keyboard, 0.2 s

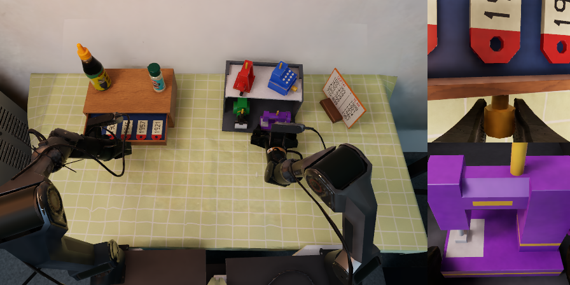R 182 840 419, 8 52 85, 100 0 -10, 83. L -275 785 320, 37 89 28, 92 -39 1, 16. Camera 861, -1 91 40, 100 1 0

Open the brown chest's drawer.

R> x1 L> x16
